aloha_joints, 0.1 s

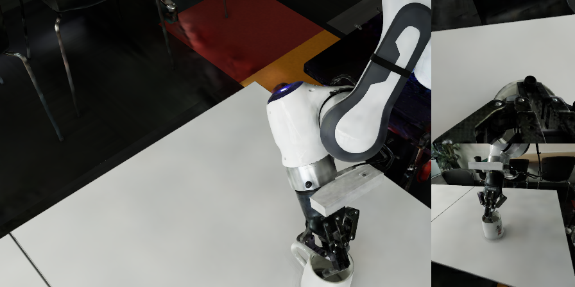R joints 13 37 -8 -107 65 135 55, 637 175 137, 10 61 -79, 98 -17 -1, 14. Camera 1177 410 1078, -45 -49 -75, -73 68 0
[0.230, 0.641, -0.134, -1.871, 1.131, 2.349, 0.960, 0.16]

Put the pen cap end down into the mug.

[0.236, 0.644, -0.138, -1.880, 1.133, 2.378, 0.965, 0.01]
